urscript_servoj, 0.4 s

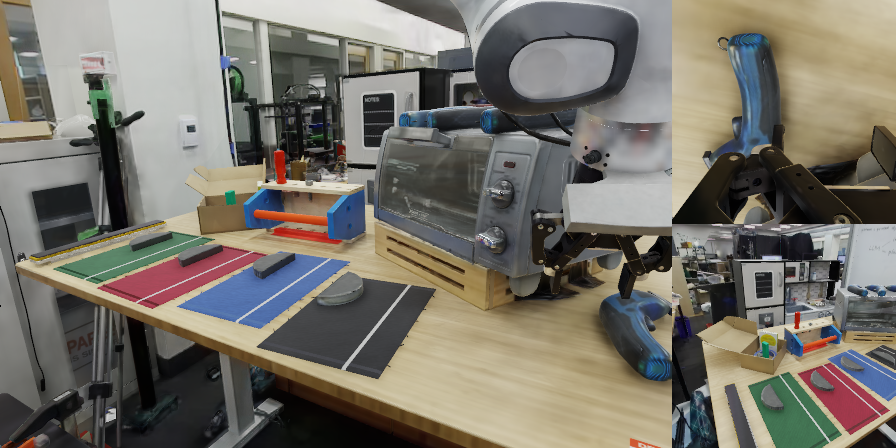R joints -22 26 -21 -112 43 140 -89, 515 -407 84, 32 9 -94, -25 97 1, 62. Camera -16 -410 305, 81 52 -28, 53 -85 -5
servoj([-0.3847, 0.4594, -0.3693, -1.9494, 0.7425, 2.4488, -1.5481])
rq_move(66)

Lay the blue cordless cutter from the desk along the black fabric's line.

servoj([-0.4401, 0.5677, -0.3536, -1.7843, 0.7597, 2.3884, -1.5615])
rq_move(65)
